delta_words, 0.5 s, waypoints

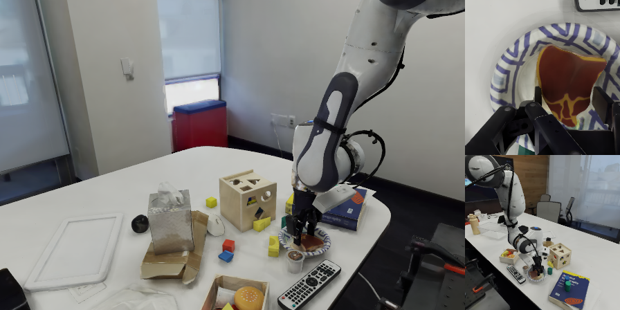R 195 559 760, 1 100 -2, -78 -1 -62, 56. Camera 599, -1 36 93, 100 2 0

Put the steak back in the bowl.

R left 4 down 17 away 9 tipaway 1 ccw 1 close 39
